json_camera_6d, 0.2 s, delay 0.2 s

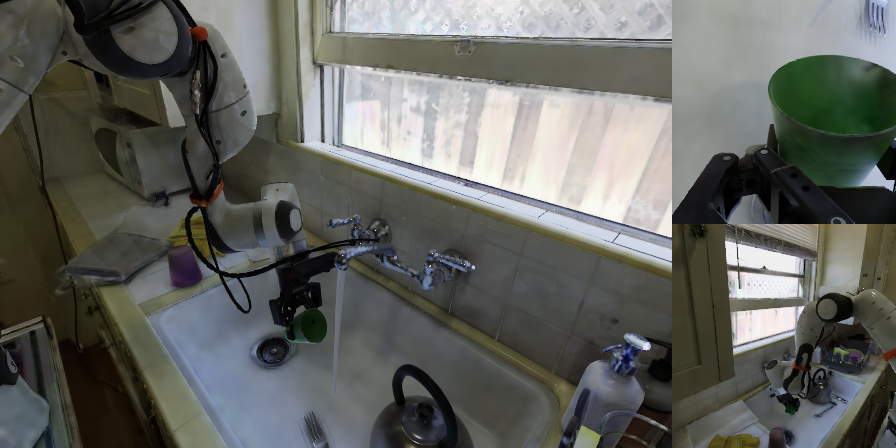R -79 251 832, 15 98 11, -65 18 -74, 68. Camera 547, 1 -89 -47
{"arm": {"position": [-0.079, 0.251, 0.832], "rotation": [0.746, -0.042, -0.665, -0.648, 0.183, -0.739], "gripper": 0.068}}

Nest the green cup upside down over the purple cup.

{"arm": {"position": [-0.132, 0.211, 0.843], "rotation": [0.772, 0.262, -0.579, -0.628, 0.172, -0.759], "gripper": 0.027}}
